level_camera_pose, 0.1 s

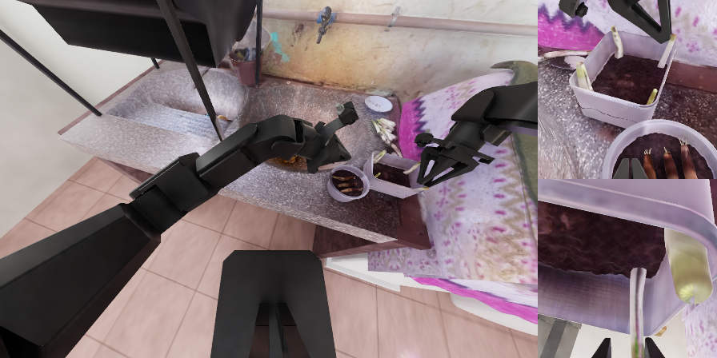R 385 318 179, -32 80 -51, 94 21 -26, 17. L 183 283 224, 93 38 -2, -2 0 -100, 1. Base. Camera 398, 0 87 50, 100 0 0
R596580295468580449594521474017 L546571306593538498498500400001 B500500500

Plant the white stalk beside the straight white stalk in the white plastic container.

R596580295468580449594521474019 L546571306593538498498500400003
